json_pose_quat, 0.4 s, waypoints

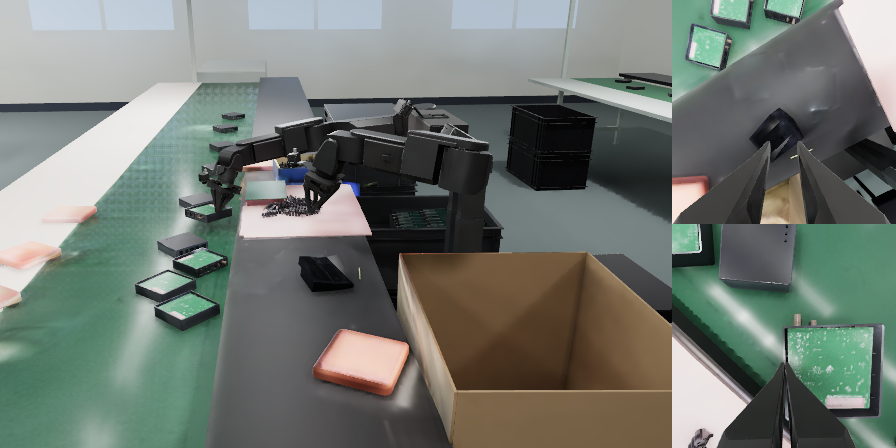R 666 -142 31, 28 29 -92, 71 -70 -1, 2. L 384 328 187, 30 -17 -94, -50 -87 0, 31. Camera 475 1723 650, -10 -93 -34, -99 10 0
{"right": {"position": [0.666, -0.142, 0.031], "rotation": [0.083, -0.904, -0.376, -0.188], "gripper": 0.002}, "left": {"position": [0.384, 0.328, 0.187], "rotation": [0.043, 0.951, -0.254, 0.171], "gripper": 0.031}}

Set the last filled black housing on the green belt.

{"right": {"position": [0.665, -0.143, 0.004], "rotation": [0.072, -0.905, -0.380, -0.178], "gripper": 0.000}, "left": {"gripper": 0.032}}
